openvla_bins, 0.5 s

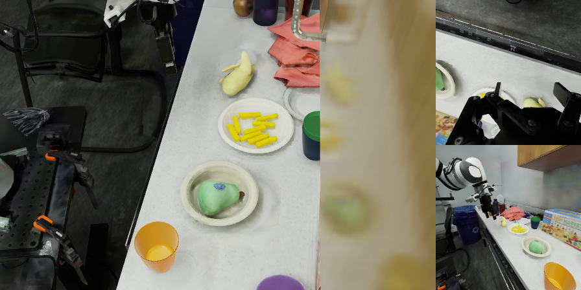R -107 -188 1021, 14 73 66, -12 -65 75, 88. Camera 785, 0 -65 -76

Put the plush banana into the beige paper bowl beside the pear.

165 120 145 136 94 99 255
